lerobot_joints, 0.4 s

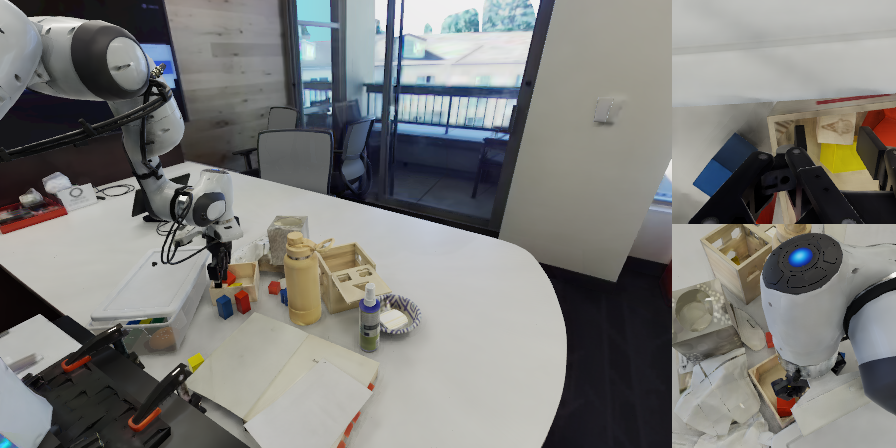R joints 12 52 5 -108 2 154 73, 541 182 57, -12 7 -99, 87 48 -8, 44. Camera 16 -546 658, 77 46 -45, 50 -86 -2
{"j1.pos": 11.6, "j2.pos": 52.2, "j3.pos": 5.0, "j4.pos": -108.1, "j5.pos": 2.0, "j6.pos": 154.3, "j7.pos": 73.3, "grip.pos": 50}

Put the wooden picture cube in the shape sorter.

{"j1.pos": 12.4, "j2.pos": 53.9, "j3.pos": 4.5, "j4.pos": -106.6, "j5.pos": 1.9, "j6.pos": 155.5, "j7.pos": 73.8, "grip.pos": 50}
